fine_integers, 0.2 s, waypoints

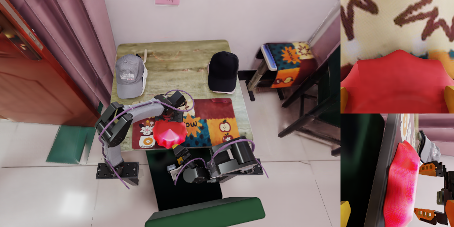R 79 11 28, 76 60 -27, 20 18 96, 92. L 265 40 43, 25 -8 -97, -12 -99 5, 92. Camera -179 30 951, 46 1 -89, -2 -100 -2
7864,1125,2821,9226,19408,14597,9212,26527,3950,4318,30498,-1690,3908,9221

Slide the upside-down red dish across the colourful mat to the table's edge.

7861,1224,3030,9329,19357,14694,9252,23199,5884,3019,31260,-1667,2602,9272
